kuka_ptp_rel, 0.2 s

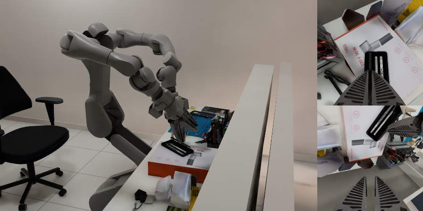R joints 51 -67 -152 -82 -63 38 -20, 643 -338 259, 55 45 -71, -22 89 40, 24. L joints -8 -9 106 -57 -146 44 48, 543 -200 116, 29 -18 -94, -52 -85 0, 6. Camera 964 -1665 852, -32 88 -34, 94 34 0

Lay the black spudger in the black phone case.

R: GRIP(24.5)
L: PTP_REL {A1 0.38, A2 -0.12, A3 0.30, A4 0.02, A5 0.31, A6 -0.38, A7 -0.27}
L: GRIP(2.4)
